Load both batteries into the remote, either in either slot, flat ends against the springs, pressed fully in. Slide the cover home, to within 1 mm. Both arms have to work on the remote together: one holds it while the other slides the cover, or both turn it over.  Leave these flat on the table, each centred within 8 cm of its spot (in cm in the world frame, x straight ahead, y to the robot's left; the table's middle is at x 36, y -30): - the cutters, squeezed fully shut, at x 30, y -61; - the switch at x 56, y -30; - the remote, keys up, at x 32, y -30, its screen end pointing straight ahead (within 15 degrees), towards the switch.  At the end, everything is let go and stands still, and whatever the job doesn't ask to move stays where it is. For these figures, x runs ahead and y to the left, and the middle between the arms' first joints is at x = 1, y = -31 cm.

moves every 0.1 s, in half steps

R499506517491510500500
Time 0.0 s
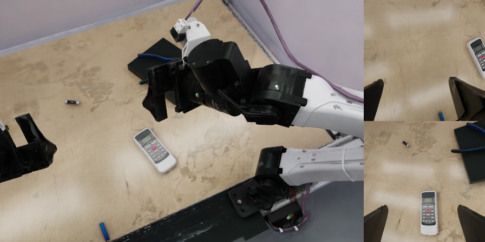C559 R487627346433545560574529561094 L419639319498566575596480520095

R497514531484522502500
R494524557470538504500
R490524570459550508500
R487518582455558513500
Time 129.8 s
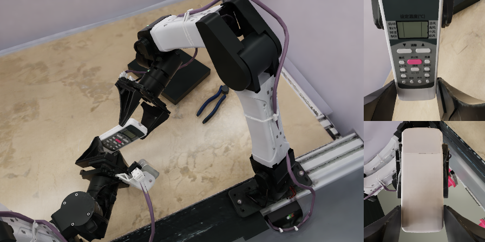C559 R468643332443530423557581489054 L455654330515503599559580488055

hold
hold
R502502501501500498523
R499502502501500498523
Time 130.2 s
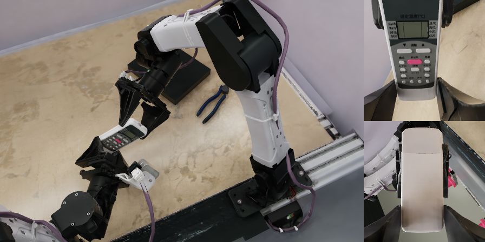C559 R468644332444531423558581490064 L454654330515504599559580488055

R500502500501500498522
R495492502
R492488503496502505500 L505498498
R494488504497502507500 L505498498
R493488501497502507500 L505498498
R518476534496502505500 L505498498
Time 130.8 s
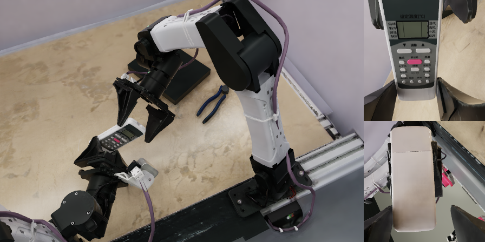C559 R469645332445533423560579491075 L454654331514504599559580489055

R541462565496502505500 L505498498
R554460579512502503500 L499498502493494490490
R566466573528500502500 L493496506483484484490
R579476564553494495500 L490502517469470471490
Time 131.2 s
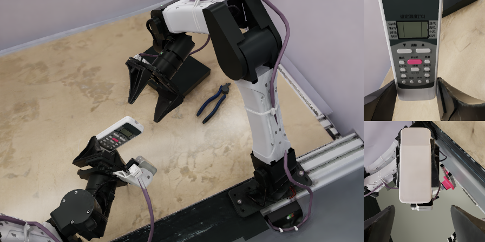C559 R475642345441535427559580491075 L453652331511506599562577489055

R584482571571490493500 L490512526455460462490
R591486585587490491500 L489536530444454459490
R598492599594492492500 L478564525433450463490
R598510603597492489496 L468584517427448467490
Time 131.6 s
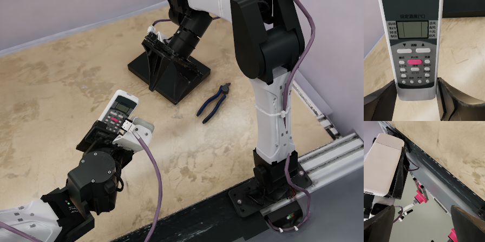C559 R487641357444560443562576518075 L455648338496522597582557490055

R593526610598492487500 L468588508425448466490
R589536614600492488488 L468586503426446465490
R587542618602492489490 L471592496424448464490
R586552615601492486484 L473596488422448463490
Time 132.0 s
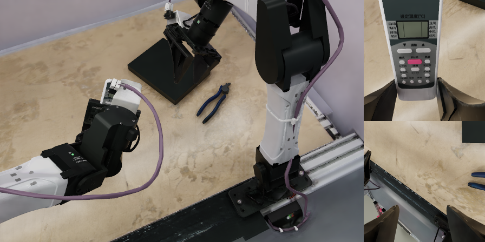C559 R499646370448580471566560546062 L453653344483550585593536498055

R582556620603492485490 L475592482423448461490
R576564624605494486484 L479584478426448460490
R572568629609494487490 L483578475427448458490
R557564622603496489491 L485574469427448458490
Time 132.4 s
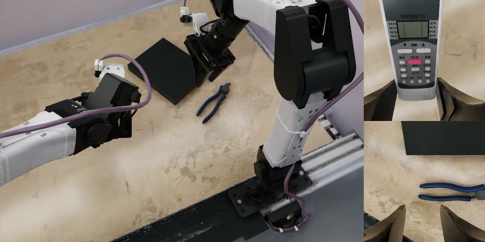C559 R511659379453588501568535565045 L451661347480576562598515513055

R542554615598496491500 L489572466427448458490
R523534600585496492500 L490564463433454463490
R513516589572498495500 L495558458438460468490
R507492578558500498500 L496548455447468476490
